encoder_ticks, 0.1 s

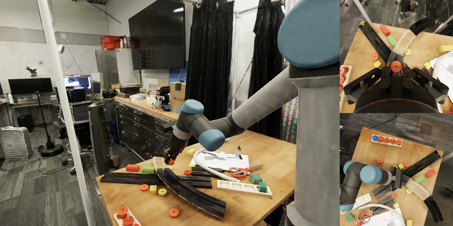R joints -189 -84 127 -159 -85 -11, 546 73 121, 44 3 -90, 6 -100 0, 34. Camera 17 527 516, 73 -63 -25, -66 -75 -3
-102,1096,3495,238,1085,1922,34

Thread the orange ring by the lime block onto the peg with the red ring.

2,1068,3512,243,1032,2033,18
